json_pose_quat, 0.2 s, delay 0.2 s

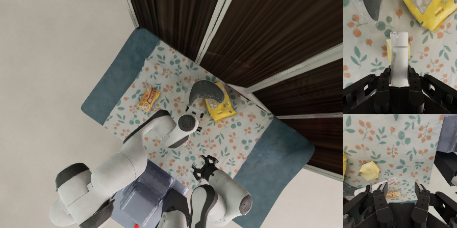R 423 -104 266, 1 46 -89, -99 15 7, 55. L 562 24 161, 4 -14 -99, 15 -98 15, 28. Camera 518 121 1217, 3 3 -100, 56 -83 0
{"right": {"position": [0.423, -0.104, 0.266], "rotation": [0.156, -0.626, 0.742, 0.180], "gripper": 0.055}, "left": {"position": [0.562, 0.024, 0.161], "rotation": [0.073, 0.994, 0.077, 0.016], "gripper": 0.028}}

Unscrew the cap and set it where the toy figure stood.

{"right": {"position": [0.439, -0.045, 0.288], "rotation": [0.177, -0.583, 0.758, 0.235]}, "left": {"position": [0.524, 0.056, 0.187], "rotation": [0.144, 0.978, -0.149, 0.037], "gripper": 0.000}}
